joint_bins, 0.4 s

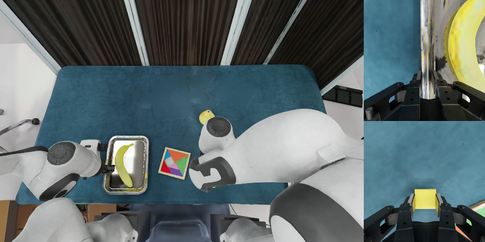R joints 12 6 11 -165 -6 170 115, 315 -108 38, 0 0 -100, -75 66 0, 32. L joints -55 -22 100 -174 85 158 -87, 232 323 32, 1 0 -100, 5 -100 0, 15. Camera 104 -12 877, 40 1 -92, 3 -100 0

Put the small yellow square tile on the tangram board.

129 129 127 128 127 128 129 0 129 128 127 128 127 128 129 1
